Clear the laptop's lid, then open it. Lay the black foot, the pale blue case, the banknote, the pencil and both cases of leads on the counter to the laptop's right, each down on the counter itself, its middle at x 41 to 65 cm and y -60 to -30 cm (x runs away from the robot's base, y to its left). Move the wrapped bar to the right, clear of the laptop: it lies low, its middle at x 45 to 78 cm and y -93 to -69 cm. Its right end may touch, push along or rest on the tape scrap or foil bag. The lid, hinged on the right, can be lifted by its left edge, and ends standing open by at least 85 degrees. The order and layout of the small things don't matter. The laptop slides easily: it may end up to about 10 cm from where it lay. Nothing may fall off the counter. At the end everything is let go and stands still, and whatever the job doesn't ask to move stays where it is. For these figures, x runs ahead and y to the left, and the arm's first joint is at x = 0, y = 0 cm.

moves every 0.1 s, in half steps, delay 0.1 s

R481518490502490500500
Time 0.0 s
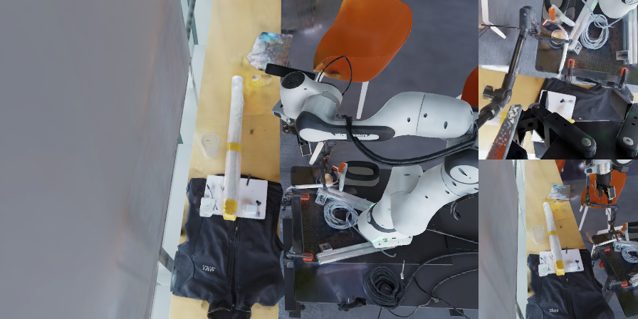C563 R559780410524597491512488401088e646692362

R460536478506478499500
R447550473507474496500
R450546476507476496500
R455540481506476499500
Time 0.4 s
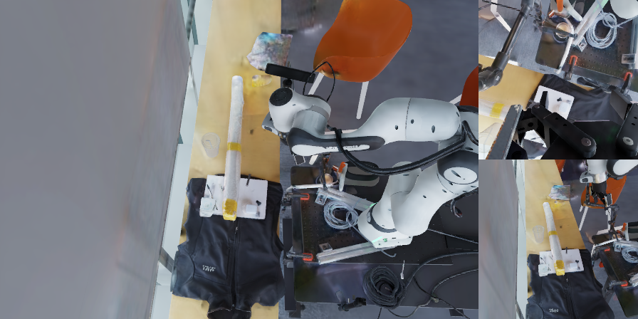C563 R551788405527596498527491404088e641692363

R454538475506476499500
R453544473506476499500
R452544478506476499500
R452542478506476499500
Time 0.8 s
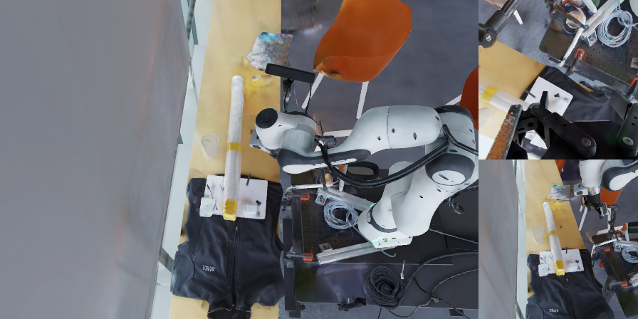C563 R541798399527596508546494411088e631693362

R452540476508476498500
R450542476508476498500
R452542476506476499500
R452540478506476499500
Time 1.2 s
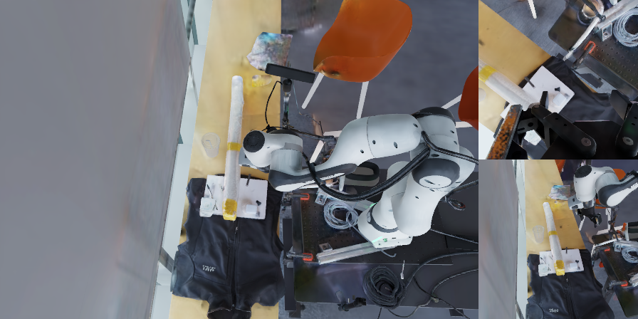C563 R531807394527595517561497421088e621695361

R452540478506476499500
R450542476505476497500
R450542476505476497500
R450542476508476498500
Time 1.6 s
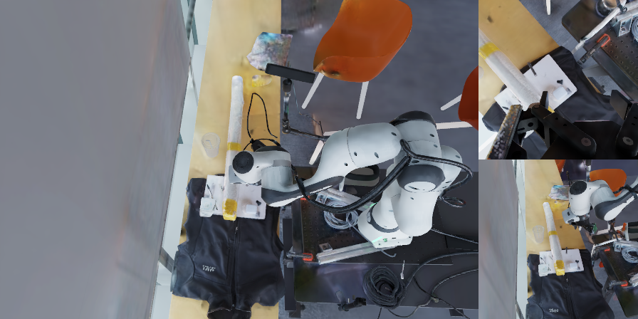C563 R522815389525594524573498431088e613697360

R452540476508476498500
R452542476506476499500
R448542478506476499500
R450542476506474499500
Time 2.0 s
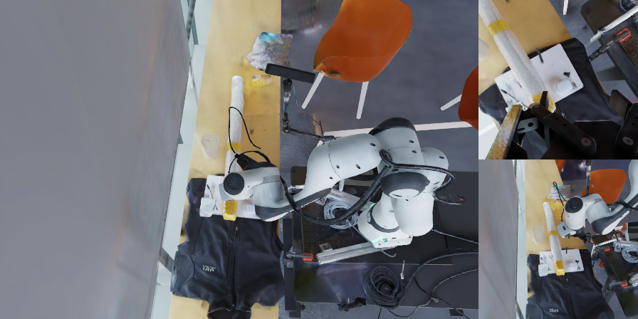C563 R513824384521592533584500446088e602702357

R451540474506474499500
R449540474506476499500
R450542476506476499500
R450544476506476499500
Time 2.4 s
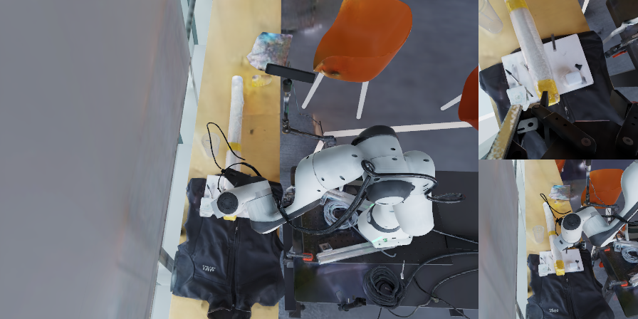C563 R502834378515590541594501465088e592708354

R449542474506476499500
R468522486504486499500
R473520488504488499500
R473518489504486499500
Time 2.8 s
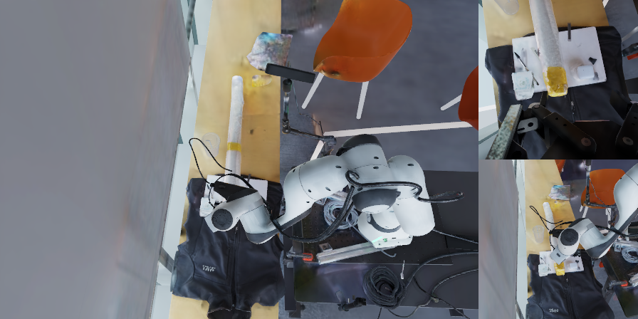C563 R495840374510589545597500477088e585714352

R468528482504486499500
R479518488502492500500
R482508494502492500500
R484508493502492500500
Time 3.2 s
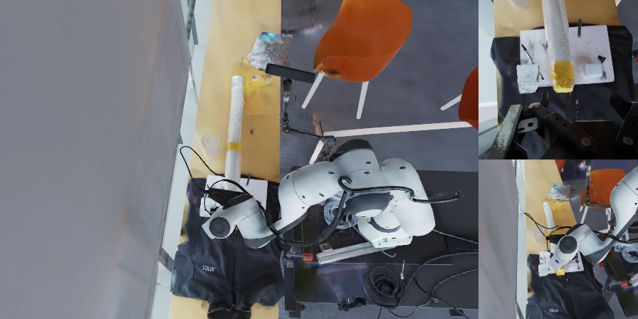C563 R490844372507588548599500485088e582718350

R484514491502492502500
R484514493502494502500
R487508495502494500500
R487506495
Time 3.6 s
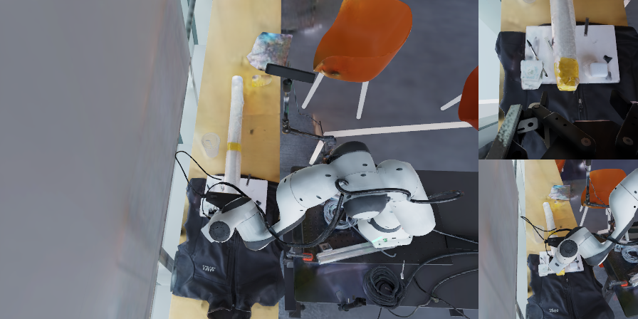C563 R487847370505587549599500490088e580720350

R486508493502496500500
R489508494502494500500
R493504495
R496502499
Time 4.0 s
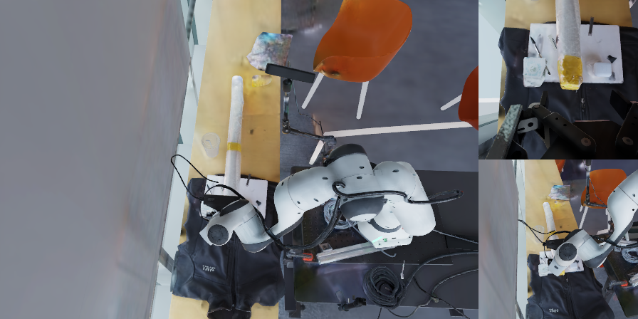C563 R486849369504586550600499493088e579721349

hold
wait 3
R502522508
R504546518
R505562523
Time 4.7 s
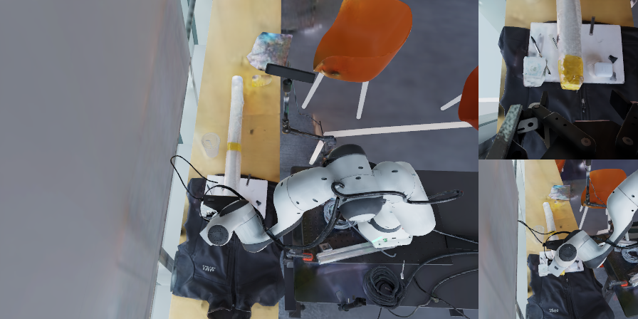C563 R486853371504586550600499493088e578723349

R503558524
R502546518
R503540516
R501534512
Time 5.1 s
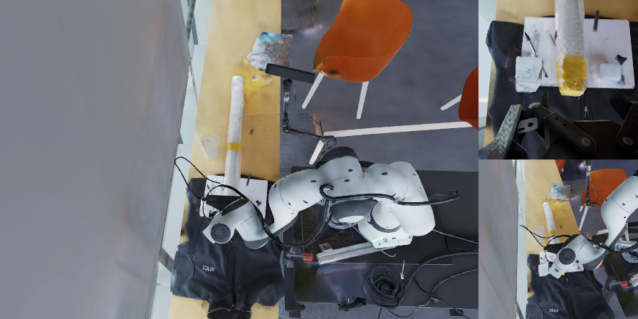C563 R487864375504586550600499493088e574728350

R500516508
R499512506
R501514506
R501520506
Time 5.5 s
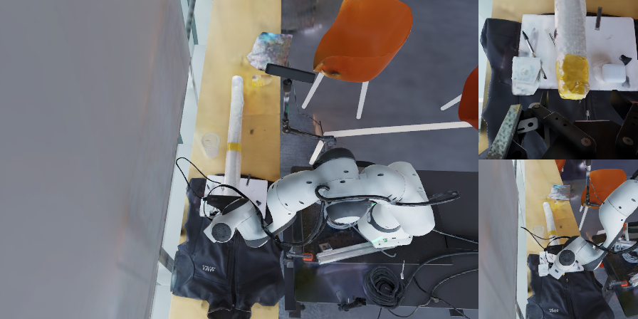C563 R488867376504586550600499493088e572730350

R499518506
R497512507
R499512506
R501514506
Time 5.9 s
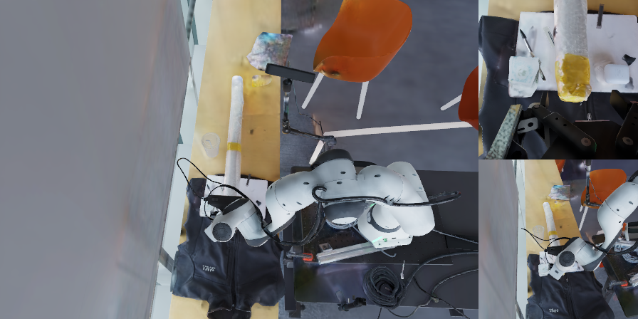C563 R488870378504586550600499493088e571732351

R499510504
hold
hold
hold
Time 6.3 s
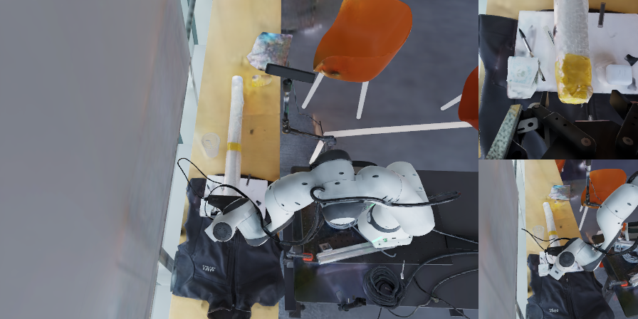C563 R488872378504586550600500493088e570733351

hold
R502518508
R501536516
R500546518
R497536515
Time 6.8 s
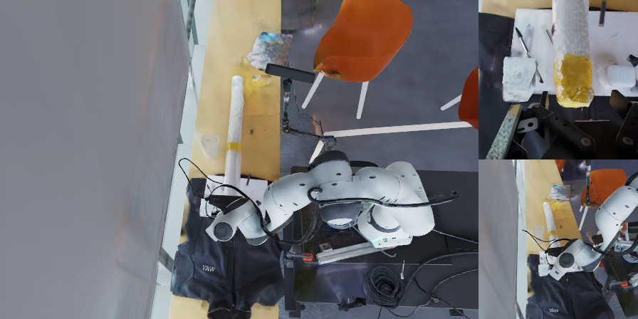C563 R489878381504586550600499493088e569736351

R496522511
R497510505
R497512505
R499512506
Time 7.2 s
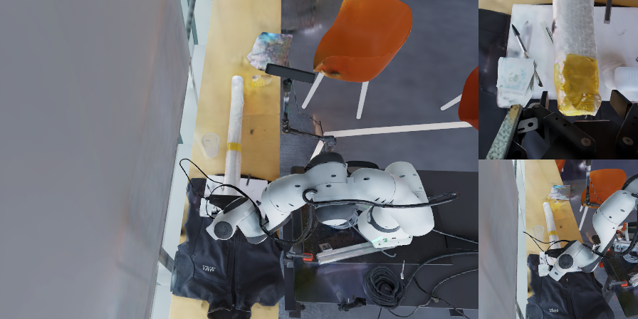C563 R488881382504586550600499493088e567739352

R499516506
R499516506
R497514505
R497512507
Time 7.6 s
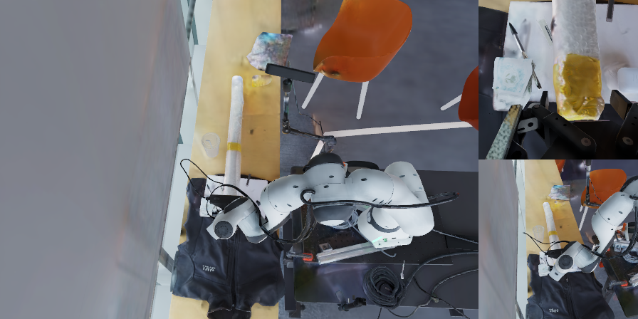C563 R489884383504586550600499493088e566741352

R497508505
R498504502498498502460
R498500500500498502460
R502500500500500500460
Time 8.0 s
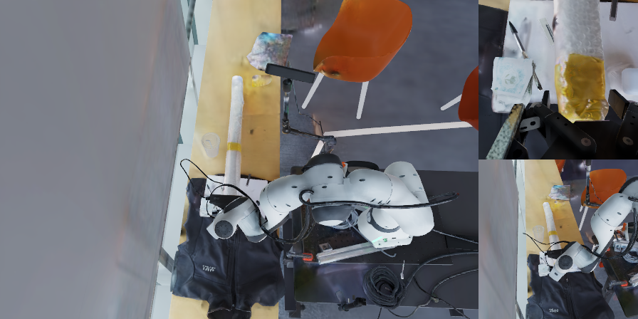C563 R488886384503587550600500494073e566742353

R502498500500500500460
R500498498500500500460
R502500500500500500460
R500500500500500500460
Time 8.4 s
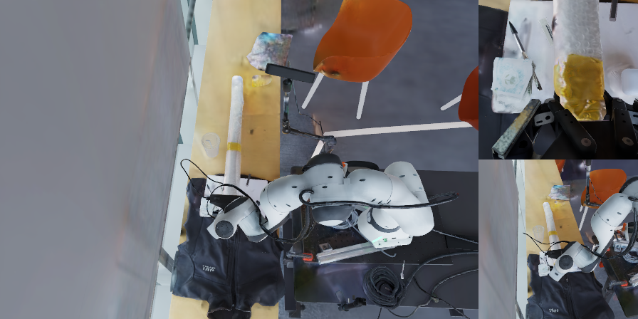C563 R488885384503586550600500494056e566742353

R500500500500500500460
R502480518502498500490
R504460538504498499490
R508458564508494500490
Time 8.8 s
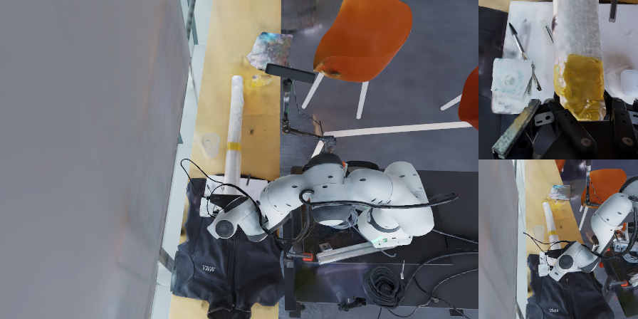C563 R489883387503586551600500494056e566741353

R510470574510492500490
R512492573512490499490
R507494570512492499490
R505490571513492501490
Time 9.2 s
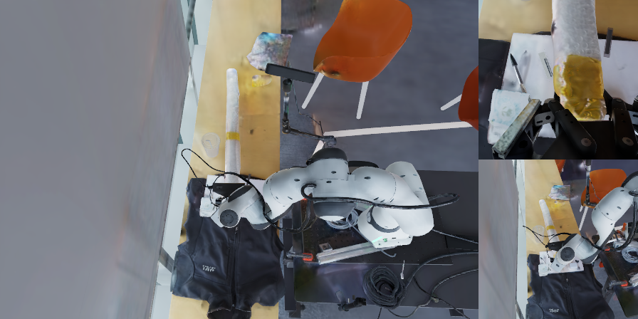C563 R492880402501582557600499499056e568738355

R505492571513490501490
R507494572513492501490
R507494572513494501490
R507494572513498501490
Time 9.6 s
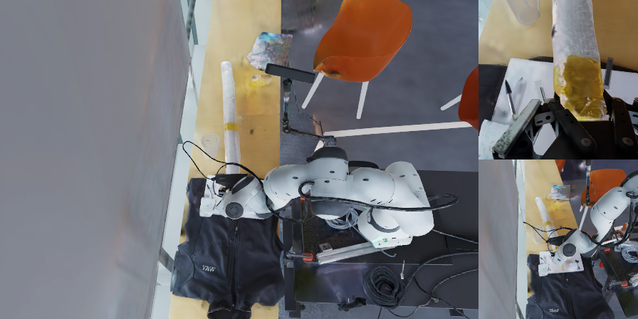C563 R494879416498578563600499504056e567740357

R506492572513498501490
R506494572513500501490
R506494572513500503490
R506496574513500501490
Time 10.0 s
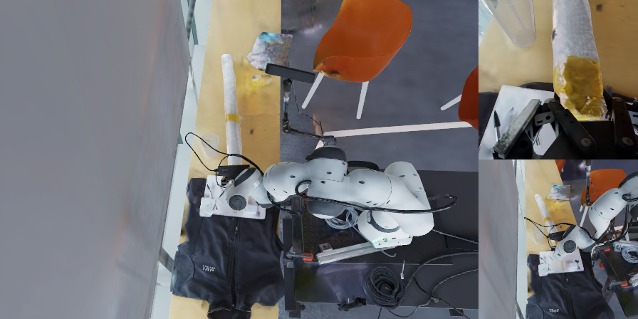C563 R496879430498573569600499504056e566743359

R506496576513500501490
R504496575513500501490
R506498574513498501490
R506498572513498501490
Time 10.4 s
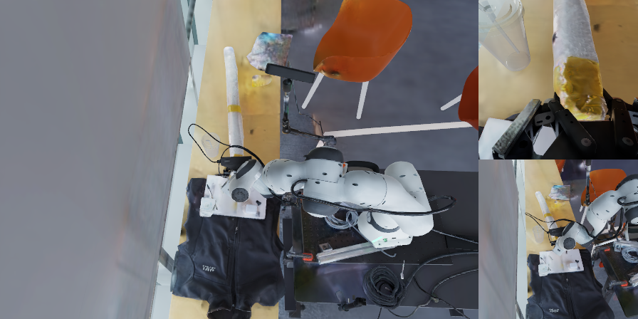C563 R499880445497567574600499504056e564748361

R504498573513500501490
R502498575513500501490
R502498577513500501490
R504498577513500503490
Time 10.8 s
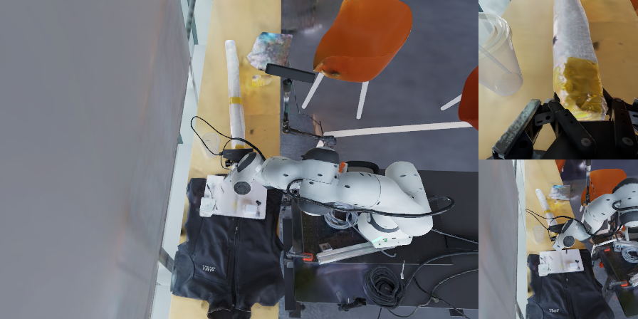C563 R501881459497561579600499504056e562754364

R504498575513500503490
R504500573513498501490
R504500575513498501490
R502500575513500501490
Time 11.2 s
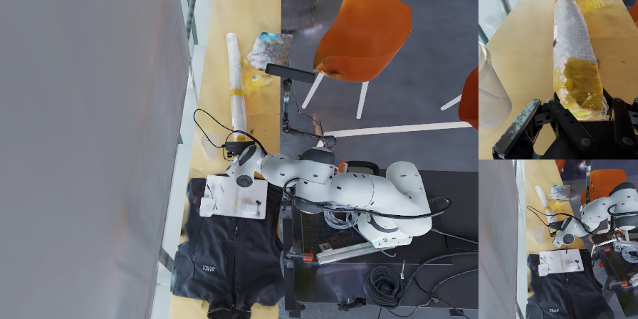C563 R502882473496555583600500504056e561762369

R502502575513500501490
R499506570513500501490
R499508562513500501490
R496506548510500500490
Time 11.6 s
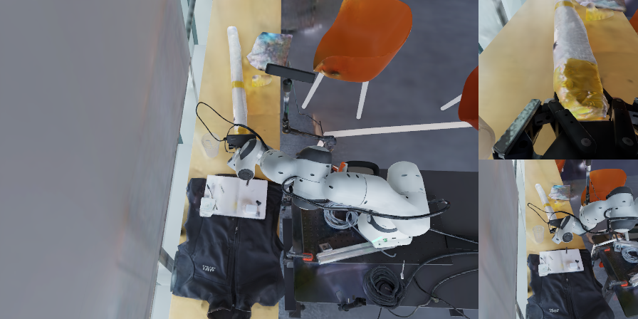C563 R504885487496549587600500504056e561770374

R495504536506500501490
R495502532
R496504529504500501490
R497506523
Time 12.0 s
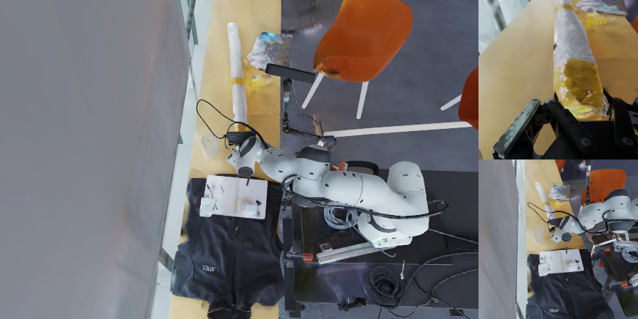C563 R503886493496547588600500504056e562775378

R498504519
R497498513
R497498515
R499502516
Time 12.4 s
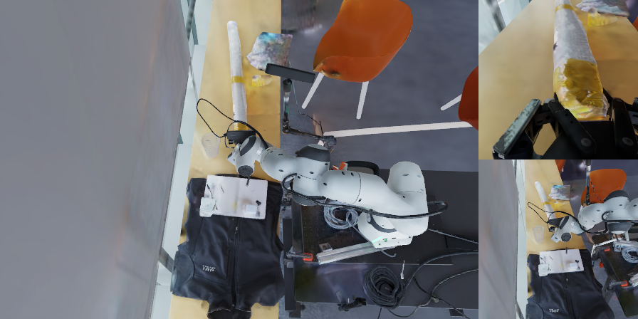C563 R503888495496546589600500504056e563777380

R500504518
R499502515
R498498509502500500526
R499496504502500500526
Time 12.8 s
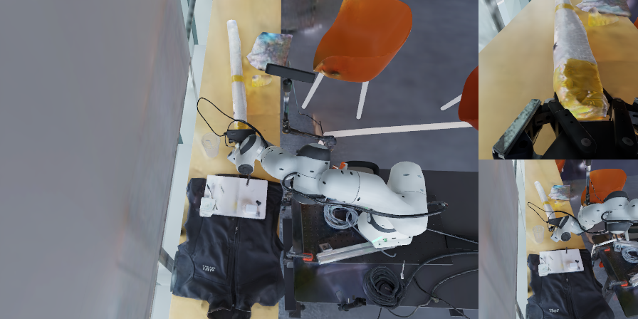C563 R503889497496546589600500504056e563779381

R498496502502500500526
R498498502502500500518
R500500502500500500509e502496508
Re502496510
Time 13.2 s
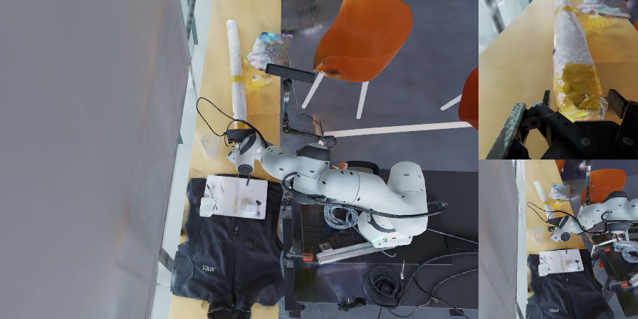C563 R503888497496545589600500504082e563779382

hold
hold
hold
hold
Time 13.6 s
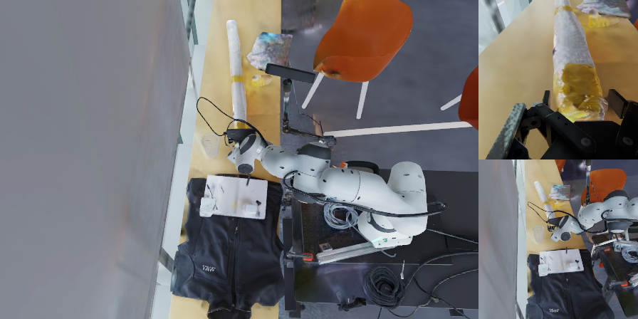C563 R503888497496546589600500504082e563777382

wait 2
R502480479
R503460458
R505450440496502499500
R509456437494504499500
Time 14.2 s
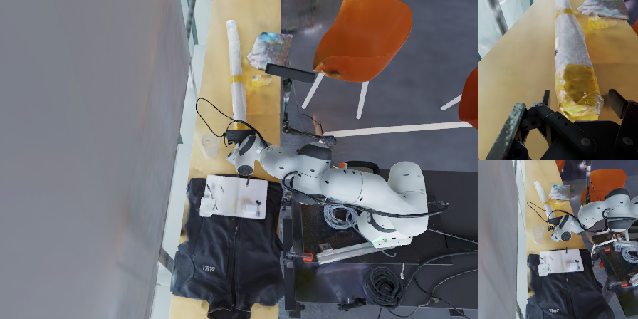C563 R502882490496547588600500505082e562771378

R513474438490504500488
R513482436490504500488
R511492430490502500491
R509496428492504500500
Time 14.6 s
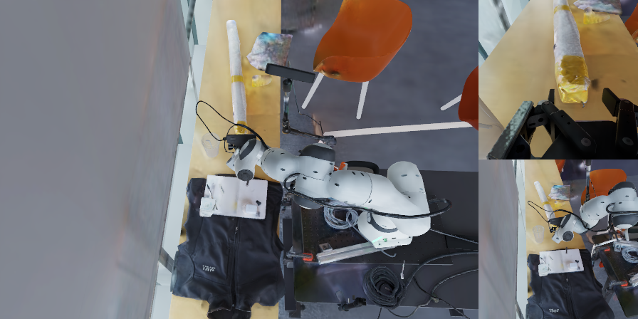C563 R503878478497552585600501503070e562760371

R511500430492504500500
R512498432491504498500
R512498432491504498500
R512498432492504500500
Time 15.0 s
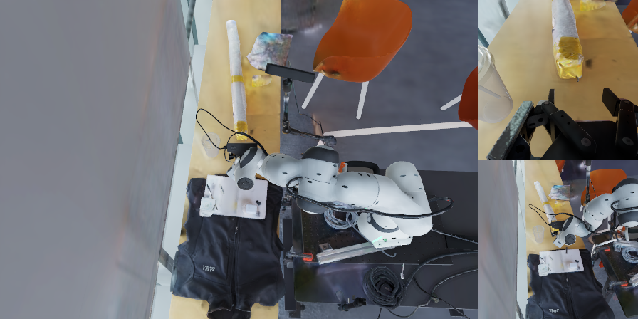C563 R505878462499558582600501501070e563752364

R509500430492504500500
R511500430490504500500
R512498432492504500500
R512498432492504500500
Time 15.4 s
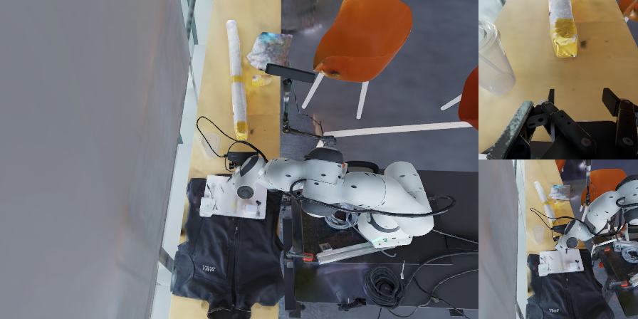C563 R506878447500563578600501499070e565746360

R511500430492504500500
R509498430490504500500
R512498434492504500500
R512498434491504498500
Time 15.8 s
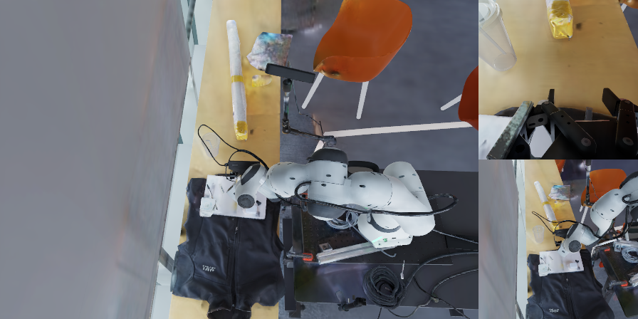C563 R507878433501568573600502497070e567740356

R511500430491504498500
R511500430490504500500
R512498432492504500500
R512500432492504500500
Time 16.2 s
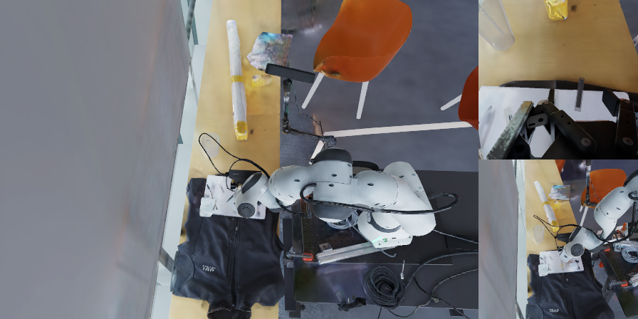C563 R508878418503572569600501495070e569735353

R510500432492504500500
R512500432490504500500
R512500434489504498500
R510498432491504498500
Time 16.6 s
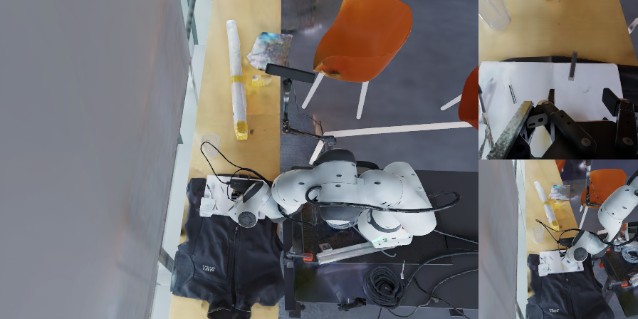C563 R510878404504577564600501493070e572731350

R510500432492504500500
R511500430492504500500
R513500438492504500500
R509500449494504499500
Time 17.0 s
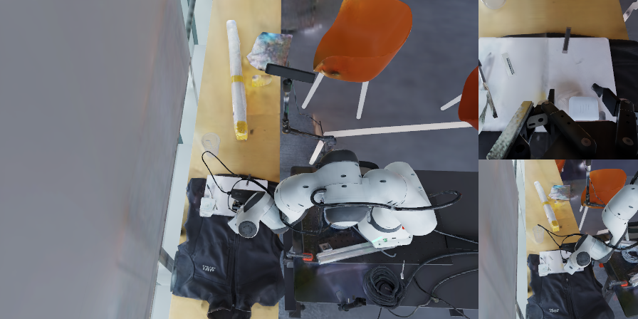C563 R511878389505581559600501491070e573729348

R508500461494504499500
R506502478
R506500482
R506500480498502498500
